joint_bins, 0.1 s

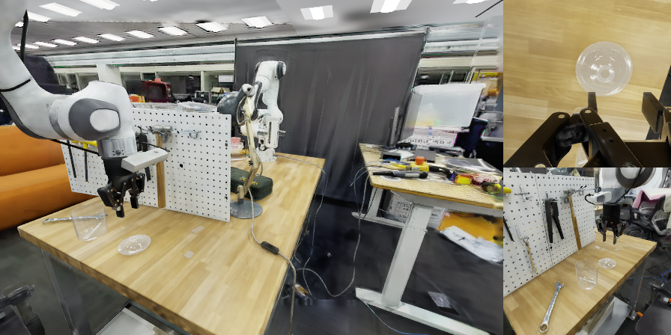R joints -22 7 35 -146 -7 151 -87, 441 115 137, 0 -1 -100, -96 -27 1, 48. Camera 151 -462 459, 83 46 -32, 50 -87 4

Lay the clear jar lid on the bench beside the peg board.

128 128 128 128 128 128 128 140
